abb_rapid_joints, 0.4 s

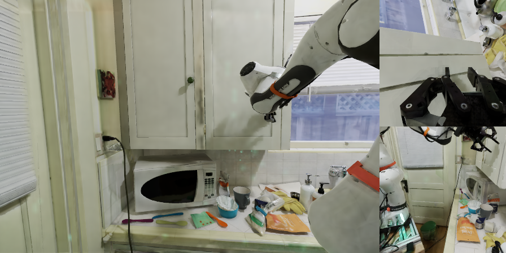R joints -23 -20 -5 -124 -58 131 -22, 459 -379 519, 19 -79 -58, -31 51 -80, 40. Camera -74 448 563, 85 -52 -9, -53 -85 -2
MoveAbsJ [-22.7,-20.0,-5.1,-124.3,-57.6,131.5,-22.1], vmax, fine, tool0;
g_MoveTo 39.9;

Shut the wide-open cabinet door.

MoveAbsJ [-21.3,-26.8,-3.0,-128.6,-56.1,126.7,-22.8], vmax, fine, tool0;
g_MoveTo 68.6;
